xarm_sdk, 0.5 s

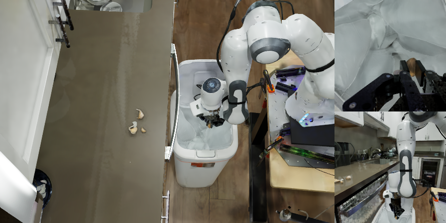R 375 35 -297, -8 1 -100, -91 42 8, 17. Camera 525 849 1403, 3 -45 -89, -100 -8 1
arm.set_servo_cartesian([375.3, 34.5, -296.9, 175.5, -1.7, -114.5])
arm.set_gripper_position(169)

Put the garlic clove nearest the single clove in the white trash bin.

arm.set_servo_cartesian([368.8, 37.8, -360.5, 176.7, -1.4, -114.6])
arm.set_gripper_position(0)
